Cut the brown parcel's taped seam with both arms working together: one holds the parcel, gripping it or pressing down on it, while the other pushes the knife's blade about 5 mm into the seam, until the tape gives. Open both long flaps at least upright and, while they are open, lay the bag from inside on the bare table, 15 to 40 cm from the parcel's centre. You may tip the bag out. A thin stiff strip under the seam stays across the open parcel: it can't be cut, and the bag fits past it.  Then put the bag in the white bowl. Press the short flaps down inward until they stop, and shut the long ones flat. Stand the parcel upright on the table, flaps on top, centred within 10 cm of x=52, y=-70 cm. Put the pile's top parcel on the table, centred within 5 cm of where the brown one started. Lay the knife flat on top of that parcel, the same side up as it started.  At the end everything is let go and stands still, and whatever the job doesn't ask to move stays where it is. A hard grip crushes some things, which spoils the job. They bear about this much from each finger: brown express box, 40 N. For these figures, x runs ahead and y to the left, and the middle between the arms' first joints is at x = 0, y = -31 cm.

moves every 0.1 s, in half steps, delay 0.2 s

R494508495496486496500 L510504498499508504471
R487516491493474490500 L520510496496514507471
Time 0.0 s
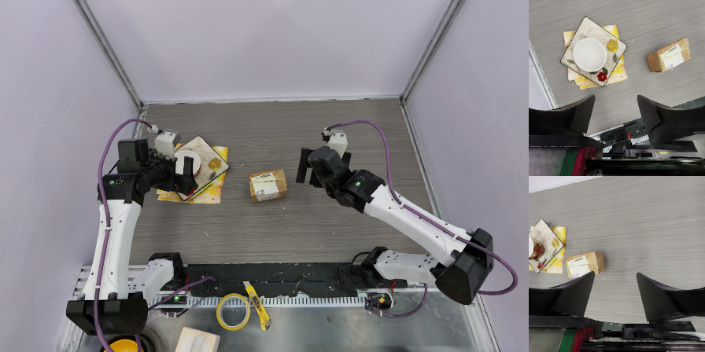C559 R536685366490560580599517500087 L435678357525571566596492471087

R484534485487456482500 L555520494491534513479
R485550486481444474500 L580526492488550519500
R488566486476430470500 L613534484484568523500
R485574486475420468500 L626536478484576526500
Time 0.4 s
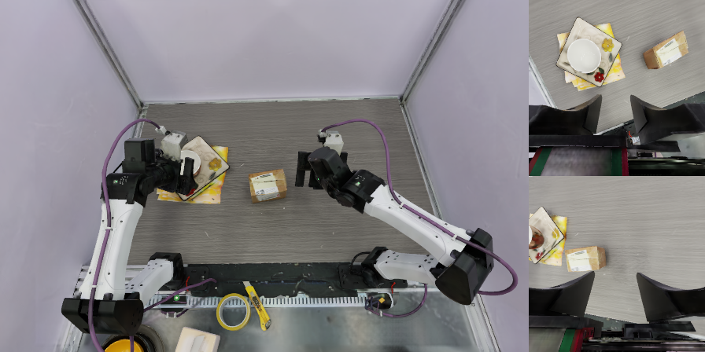C559 R534687364483564575599514510087 L441680356530573561592494462058

R485576481473410473500 L632528464491582527500
R481572477476404478500 L631522455495584526500
R479566475481400488500 L625516441501584525500
R478562471483398495500 L623518431501584525500
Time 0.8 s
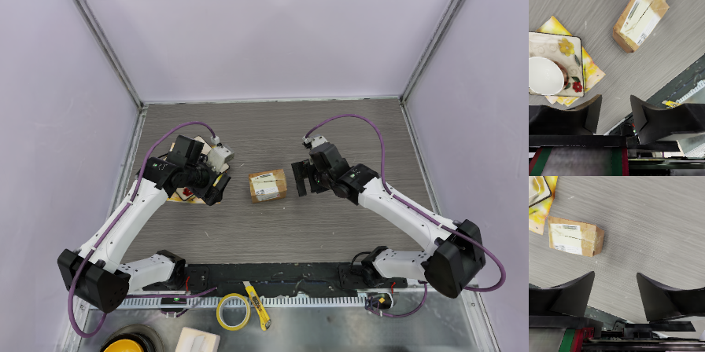C559 R533698363471576558591504541087 L462690350540585534569497427058

R476554473489396506500 L614524415503586527500
R472546477494396516500 L607526405504586528500
R467536486500398530500 L595528391507586528500
R457528496504400539500 L587528385508586527500
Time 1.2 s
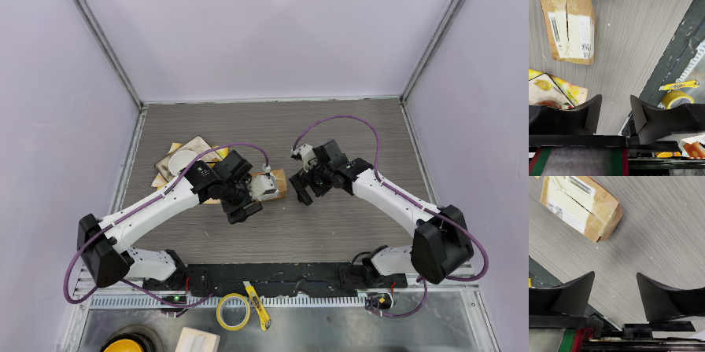C559 R532708360455583533566507574087 L482697336538592512528501404058

R448518512512406552500 L573530374510586525500
R439504525519410561500 L563530367511586524500
R435484547530420574500 L545530359514586524500
R435468562539428585500 L535532356514586524500
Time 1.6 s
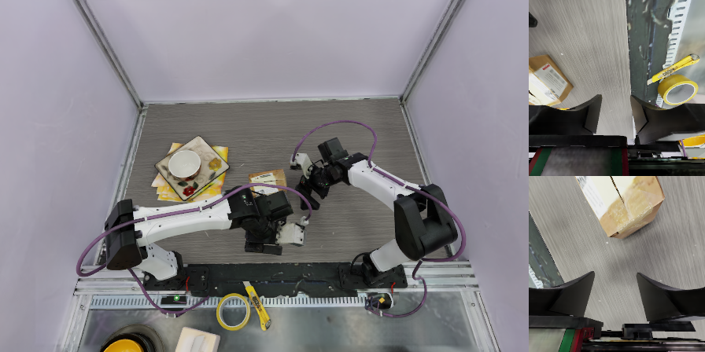C559 R529717359436577505529518594087 L496705314525597497480502402058

R446464570545442590500 L517532352515586522500
R458464570546452592500 L507534351515586522500
R466472572544466582500 L493530360515578519500
R471478576541476573500 L489526373515570516500
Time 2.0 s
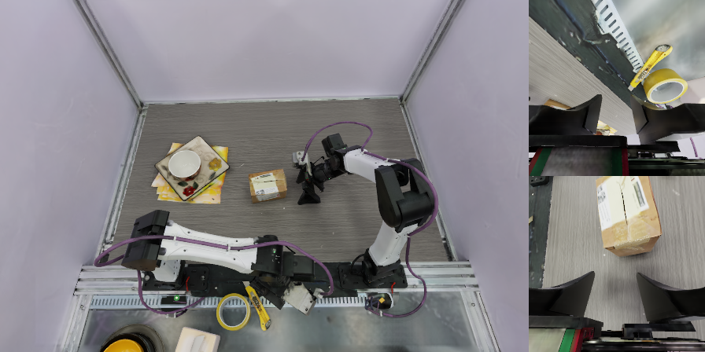C559 R524720367416554489496513599087 L501712289509599494437502422058

R468484552531484555500 L489516411510550512500
R467490527522488542500 L495506441509536508500
R472488507514492529500 L502494477504518504500
R476488497508494521500 L505488494504510501500
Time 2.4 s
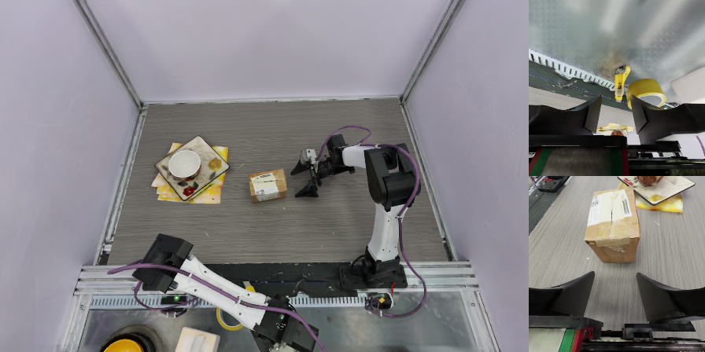C559 R521724375406532486484497599087 L498719268499600499413499450058

R484490491501496517500 L504486501
R485490489496496513500 L503486503
R488486489493496513500 L503486503
R490486488492496512500 L503486503
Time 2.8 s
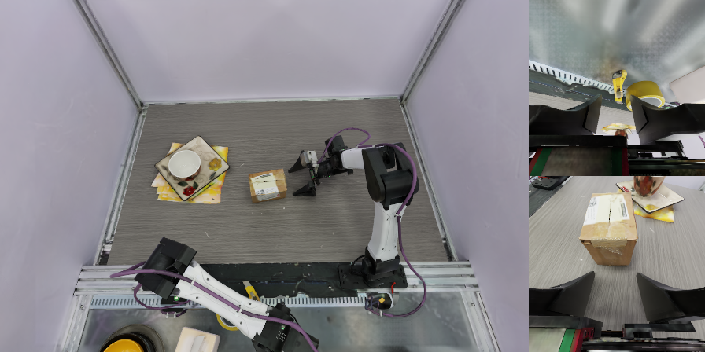C559 R519724377405527487484489598087 L498720266499600500411499454058

R491488486492496512500 L501488501
R491488486492496512500 L499494501
R492490488492496509500
R494494489495496506500
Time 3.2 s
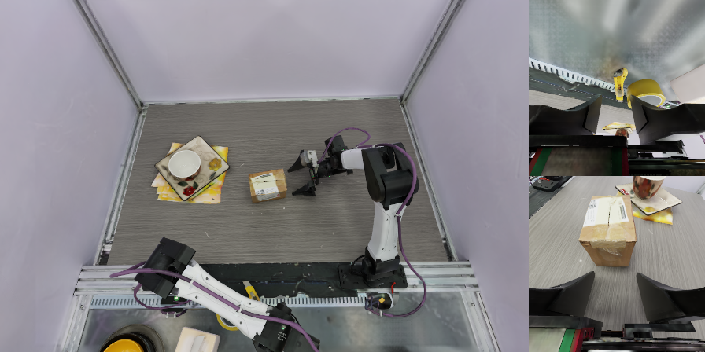C559 R519723377404525487484488598087 L499718266499600501411499455058

R497498494
hold
hold
hold
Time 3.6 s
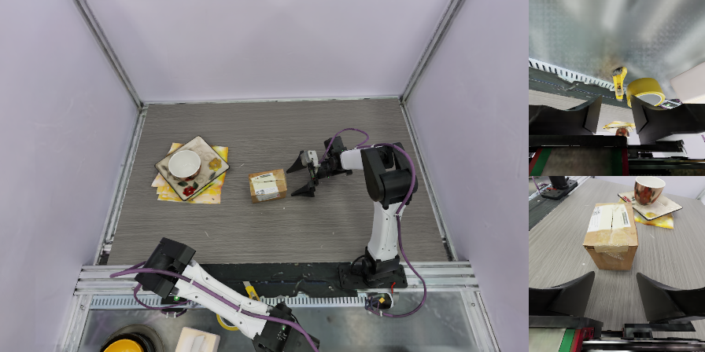C559 R518723376404522485483490598087 L498718266498600501410499456058

R500498503
R500496506
R499496507
R499496507
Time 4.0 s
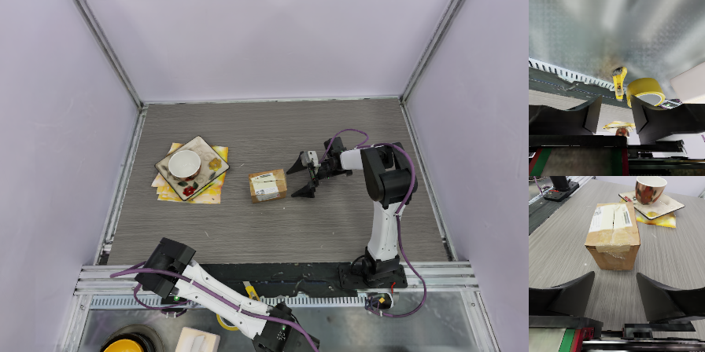C559 R518723375404521484482492598087 L498718266498600501410499456058

R500498506
hold
hold
hold
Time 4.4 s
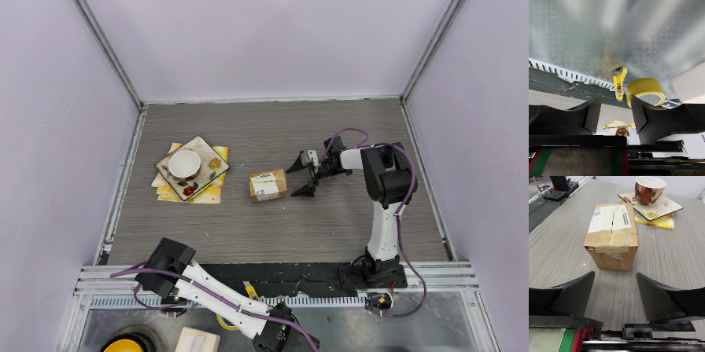C559 R518722376404521484482491598087 L498718266498600501410499456058

R496498499 L504512493499500499494
R490496496 L505524488497500497494
R487496491500498500500 L505534486
R485496484 L502540483497500497500
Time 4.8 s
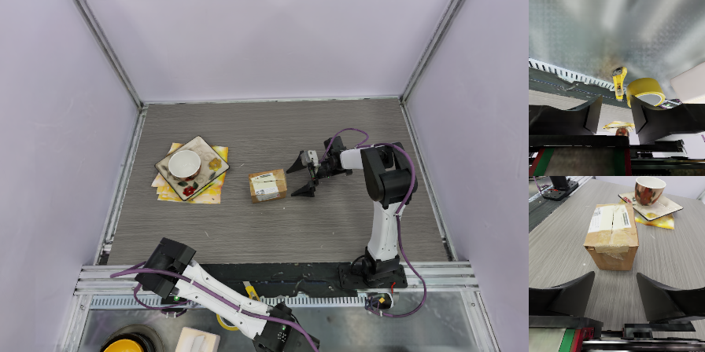C559 R517722376404521484482490598087 L499718266498600501410499456055

R491496483 L494550489
R495496487 L488558495
R500492494 L485562502
R501490496 L480562504502496504500
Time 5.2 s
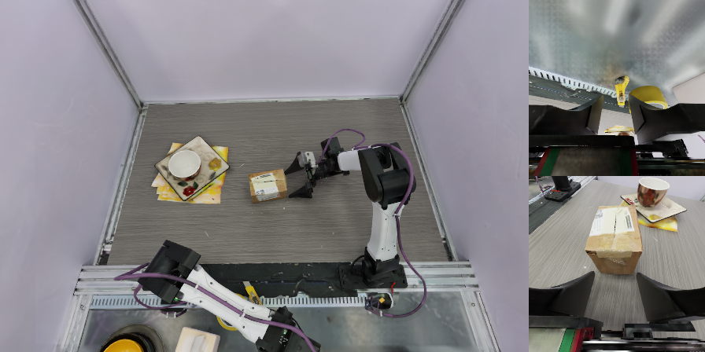C559 R515723374404521483480491598087 L500723264500600500410500457053

R501492496 L485550508502488504500
R501492496 L490536507502482504500
R501492496 L504524517500472503500
R501494499 L511516526499462501500
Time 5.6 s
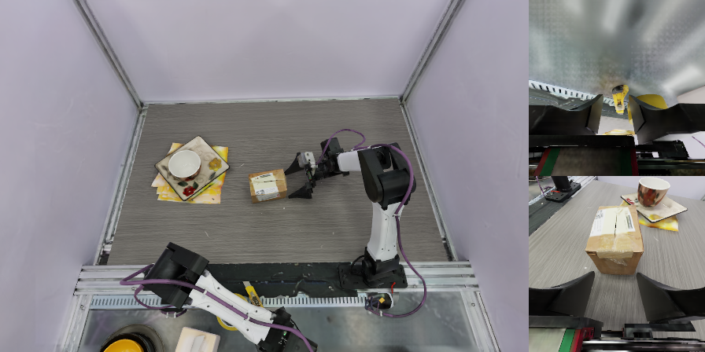C559 R515723374404521483481491598087 L499730264499600501410499456053

L523512537499456501500
L533506538497454500500
R500504500 L531500526497462497500
R500504500 L525500517497470497500
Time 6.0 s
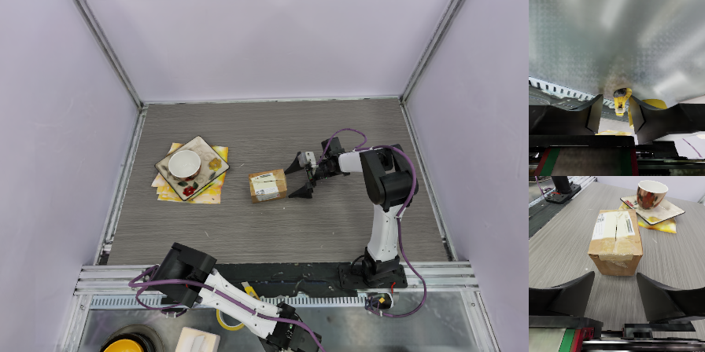C559 R515721374404521483481490598087 L501732268498600501418499443053

L509500508497480500500
L506500503497488500500
L501500501497492500500
L501500501497494500500
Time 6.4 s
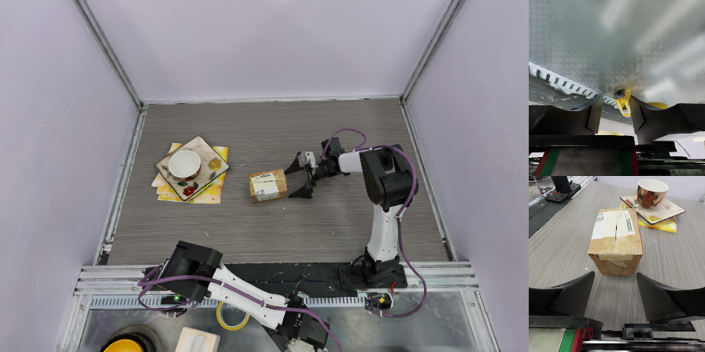C559 R515722374404521484481490598087 L505732271499600501426500433053

L501500501497494500500
L489500506496486499494
L478502509496480496494
L464504513496478496500
L446504518496478499500
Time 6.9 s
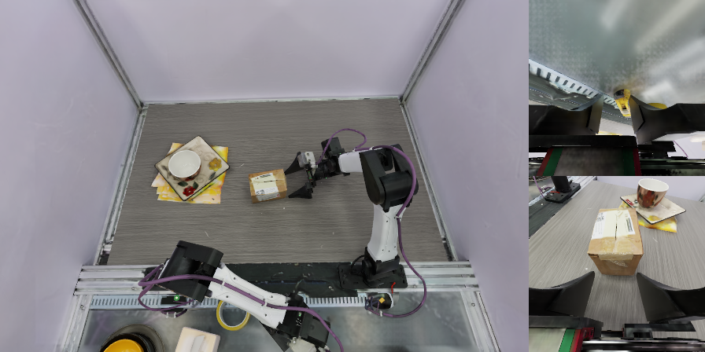C559 R515722374404521484481490598087 L505732271499600500428500430049

L446506518497482503500
L457506514497486503500
L471506508497492503500
L476506505
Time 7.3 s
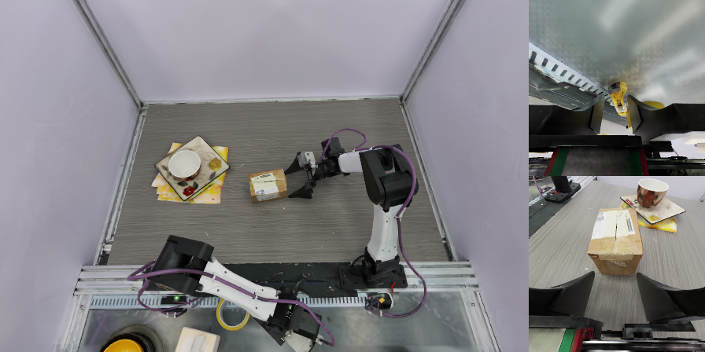C559 R515722374404521484481490598087 L500732273501600500435501424047

L478506504
L478506504
L478506504
L478506504
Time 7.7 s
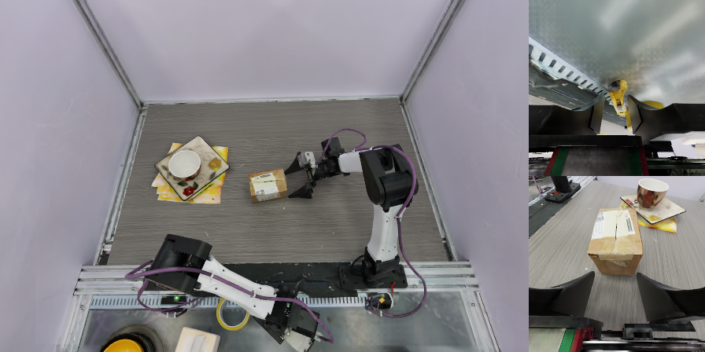C559 R515722374404521484481490598087 L500732274502600499437501423047

L479506502
L485506502
L489506500
L489506500
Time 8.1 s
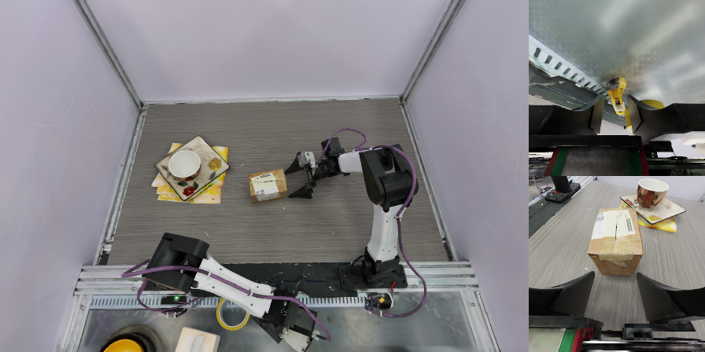C559 R515722374404521484481490598087 L498732274502600499437500422047

L489506500
L489492500
L489480500
L492480500
L499480499
L506484497
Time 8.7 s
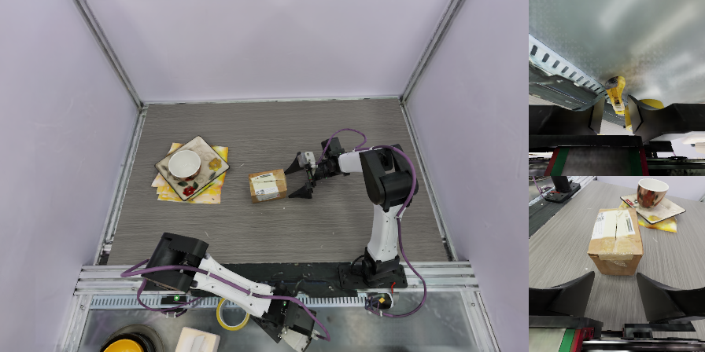C559 R515722374404521484481490598087 L497732274501600499437499422047

L511488497498500496500
L513492495498500493500
L513496495498500493500
L511500497
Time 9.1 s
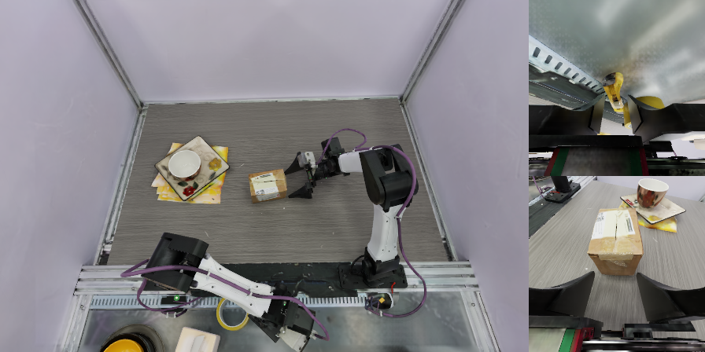C559 R515722374404521484481490598087 L496732275498600499437498422047

L511500497
L511502497
L511504497
L511504497
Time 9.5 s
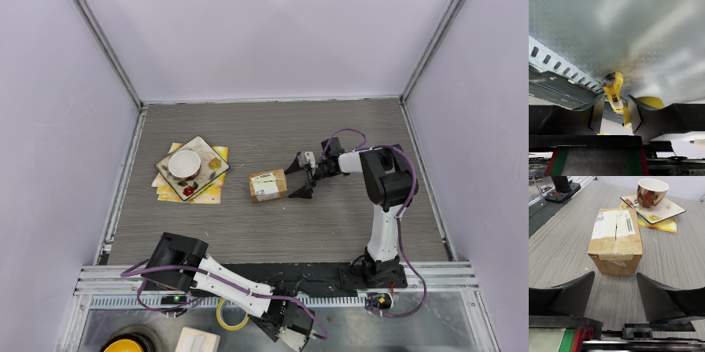C559 R515722374404521484481490598087 L496732275499600499437498422047

L511504497
L511504497
L511504497
L511504497
L511504497
L511504497
L511504497
R493500505 L511502497500502497460
R486498506503502500500 L511498497500502497460
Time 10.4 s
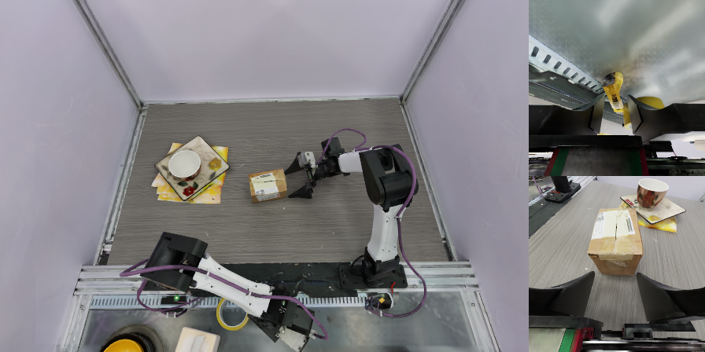C559 R515722374404521484481490598087 L496732275499600499437499422047

R480498506 L510498495499502499466
R479500505503504500500 L507498495499502499477
R480500501 L503498497500502500477
R477498501 L499498499500502503477
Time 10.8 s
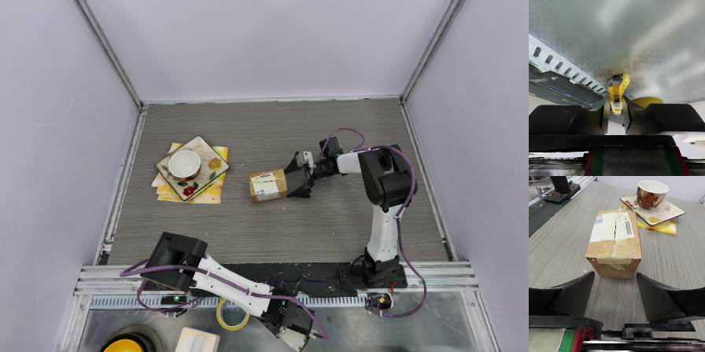C559 R513721374404521483481490598087 L496732275500600499437499422024

R476494502 L494486500502502504490
R473492503 L487474502502502507490
R474494498503504500500 L496448499500502503490
R476496497501502499500 L508422497499502499490
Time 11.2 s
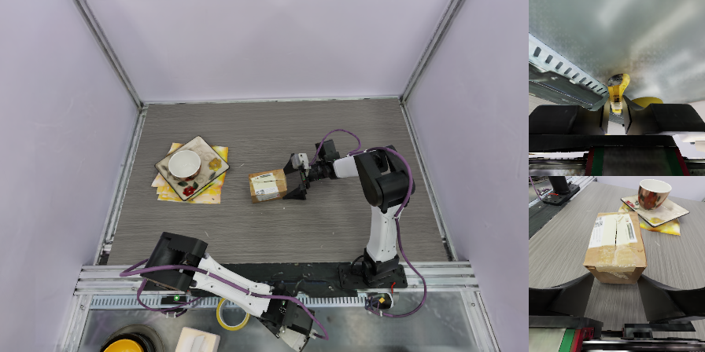C559 R509722373404521483481491598087 L496732275499600499437499422024

R484494499 L521414492497502492490
R492492503 L531414490495502487490
R499494507 L520438494498502490490
R500494508 L511460497
